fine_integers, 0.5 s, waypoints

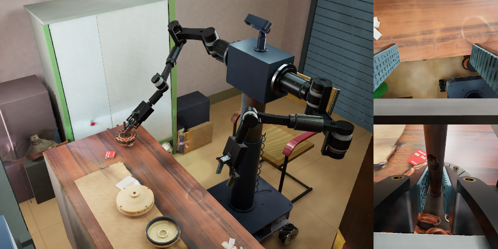R 629 -404 100, 82 2 -58, 2 -100 0, 15. L 475 321 189, 32 -3 -95, -10 -99 0, 82. Camera 1297 1239 1332, -46 -68 -56, -83 56 0
62867,-40351,10027,-27807,-354,-14439,1470,47458,32082,18914,30803,-1570,5064,8247

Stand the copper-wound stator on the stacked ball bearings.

62399,-40214,9157,-27750,-412,-14430,0,47452,32067,18886,30803,-1570,5064,8411
